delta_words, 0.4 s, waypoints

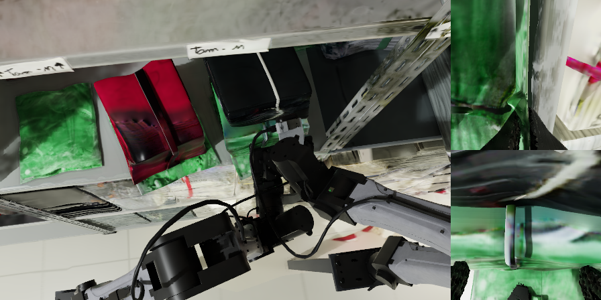R 105 733 257, -30 67 68, 95 14 28, 94. L 99 811 229, -6 22 97, 10 97 -22, 10. Camera 824, 0 95 32, 100 0 0

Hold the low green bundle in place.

R right 2 up 8 away 10 tipaway 1 cw 1 L right 16 up 2 near 39 cw 2 close 10
